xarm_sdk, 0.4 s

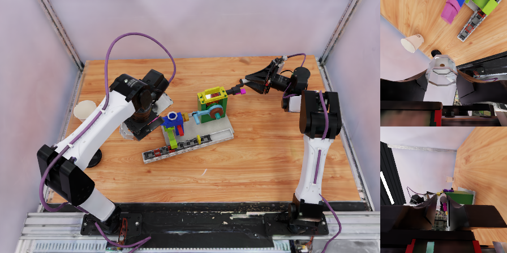R 512 -185 149, 44 90 4, 6 1 -100, 25. L 255 226 224, 29 25 -93, -67 -64 -38, 66. Camera -179 3 955, 51 4 -86, 1 -100 -4
right.set_servo_cartesian([511.7, -185.1, 149.2, -87.9, -2.7, -26.2])
right.set_gripper_position(247)
left.set_servo_cartesian([255.1, 226.4, 224.1, -157.9, -1.0, -46.6])
left.set_gripper_position(656)

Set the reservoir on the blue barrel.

right.set_servo_cartesian([511.8, -184.9, 149.0, -87.9, -2.6, -26.3])
right.set_gripper_position(239)
left.set_servo_cartesian([271.9, 193.1, 227.6, -165.2, -13.7, -24.1])
left.set_gripper_position(552)
